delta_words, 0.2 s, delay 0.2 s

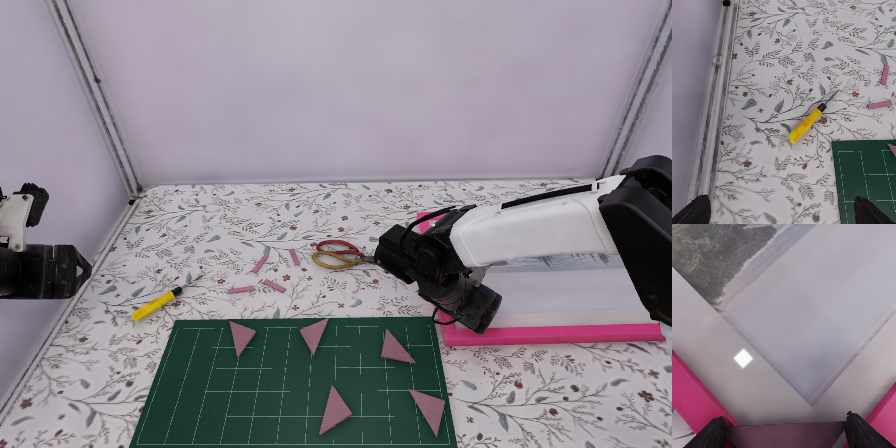R 193 593 493, 41 80 43, 71 1 -70, 70. L -410 429 435, 4 72 70, 100 -1 -5, 84. Camera 635, -3 64 77, 100 5 0

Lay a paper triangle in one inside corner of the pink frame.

R right 9 up 2 near 3 cw 1 tipright 2 close 4 L right 0 tipaway 0 open 1
